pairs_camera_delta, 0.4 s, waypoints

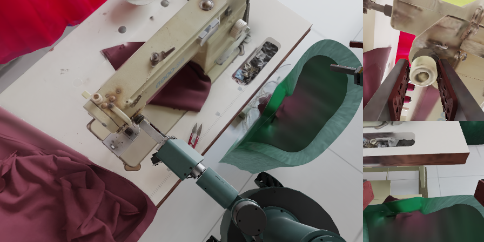R 428 -169 675, -59 -32 74, 67 -70 22, 86. L -77 13 593, -75 -64 18, -18 -7 -98, 21. Camera 687, 0 -27 -96

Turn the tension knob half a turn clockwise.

R: position x=-2 y=+0 z=-1 | L: position x=+0 y=+1 z=+0 rotation rx=-27.1 ry=-22.9 rz=+6.4 grip=+20
